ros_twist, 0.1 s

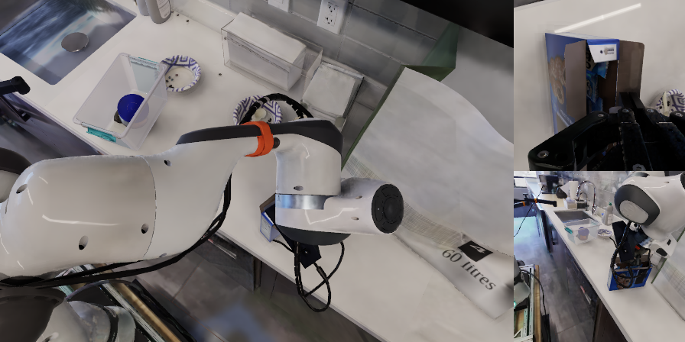R 490 -150 185, 8 52 -85, 13 84 52, 5. Camera 201 -308 949, 35 29 -89, 66 -75 1

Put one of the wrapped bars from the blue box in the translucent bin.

twist: {linear: {x: 0.035, y: -0.005, z: -0.009}, angular: {x: 0.00, y: 0.00, z: 0.00}}
gripper: {position: 0.006}
